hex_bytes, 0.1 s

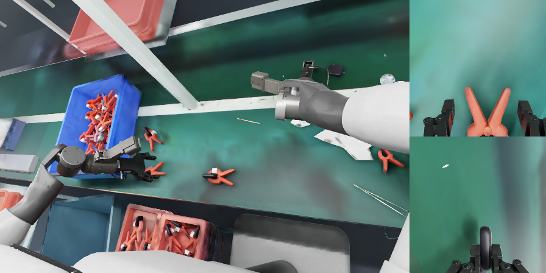R 9 671 468, 16 61 77, 26 -78 57, 11. L -520 672 241, 41 90 13, 28 1 -96, 64. Camera 710, -40 83 39, 90 44 0

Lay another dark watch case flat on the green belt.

7FC7ED80D800800800ADE80C8058437F57FE806321
